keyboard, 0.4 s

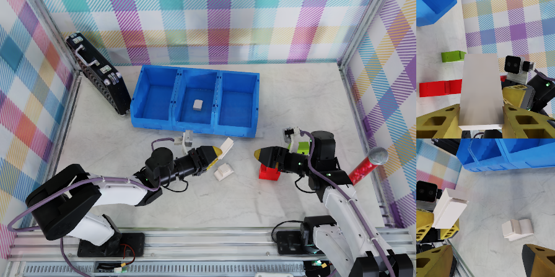R 144 787 391, -82 38 43, 52 80 28, 59. L 12 780 392, 90 11 42, 17 -98 -11, 31. Camera 950, -2 87 50, 100 2 0

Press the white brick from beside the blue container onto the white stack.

R> a14 r4 w2 k9 q2 j13 x1 L> d7 r8 s4 k4 q1 l4 x31
